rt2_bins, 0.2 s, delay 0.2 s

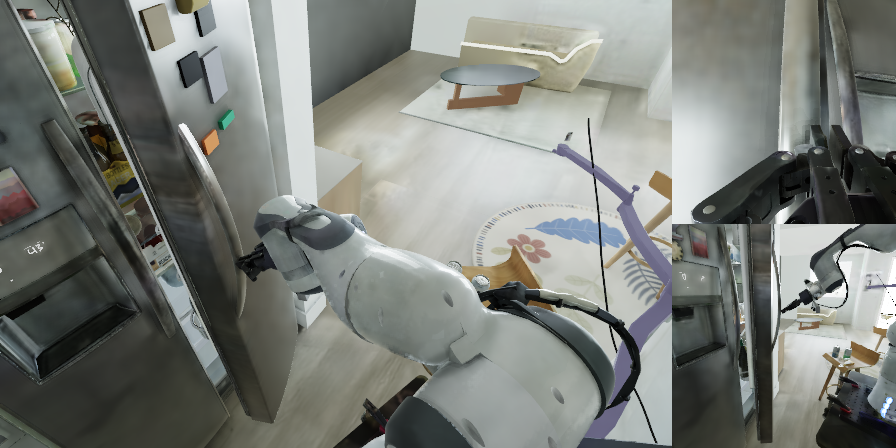R 544 25 1120, 71 43 -55, -53 85 -1, 10. Camera -66 218 1762, 59 -46 -66, -62 -78 -1

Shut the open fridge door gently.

0 142 144 128 128 128 128 226
